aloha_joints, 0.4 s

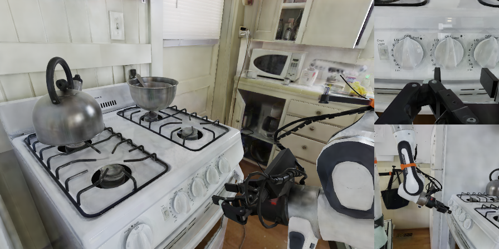R joints 9 -3 2 -168 -146 128 -10, 444 -8 -40, 86 -29 -42, -32 -95 1, 55. Camera 400 379 330, 33 -84 -42, -92 -38 4
[0.158, -0.051, 0.028, -2.933, -2.549, 2.230, -0.180, 0.63]

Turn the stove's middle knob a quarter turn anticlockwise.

[0.160, -0.031, 0.037, -2.919, -2.563, 2.189, -0.163, 0.64]
